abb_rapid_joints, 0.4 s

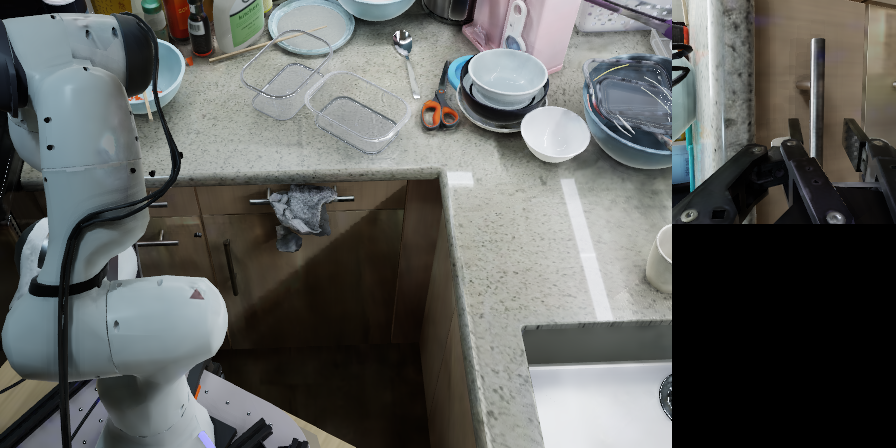R joints 35 43 24 -146 -139 96 77, 344 338 -70, 90 22 -38, -34 -20 -92, 35. Camera -286 -434 1137, 53 27 -81, 45 -89 0
MoveAbsJ [34.9,43.5,23.6,-145.8,-138.6,96.0,76.5], vmax, fine, tool0;
g_MoveTo 35.4;

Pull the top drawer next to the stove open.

MoveAbsJ [34.0,45.8,21.1,-141.0,-141.1,99.6,75.1], vmax, fine, tool0;
g_MoveTo 35.8;
